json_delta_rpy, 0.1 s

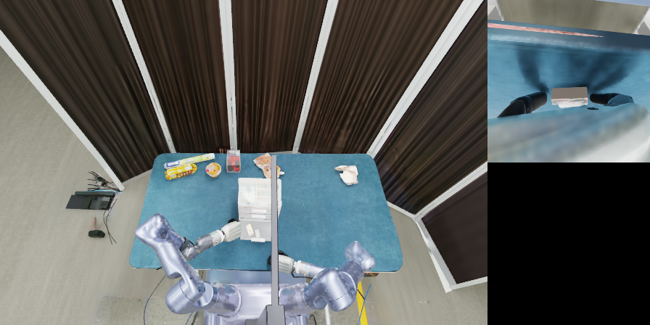R 232 -109 14, 57 6 -82, -11 99 -1, 53, tips -4 88 122, -14 131 140, -22 85 85, -38 77 76, -54 79 68. L 341 134 99, 44 27 -86, 22 -96 -19, 45, tips -6 89 120, 8 126 142, 19 82 84, 31 76 70, 49 80 63. Camera -117 45 1411, 54 1 -84, 0 -100 -1

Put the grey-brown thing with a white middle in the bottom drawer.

{"right": {"position": {"x": -0.6, "y": -0.1, "z": -0.3}, "grip": 0.47}, "left": {"position": {"x": 0.5, "y": 9.6, "z": 1.3}, "rotation": {"roll": 0.0, "pitch": 0.2, "yaw": 0.0}, "grip": 0.52}}
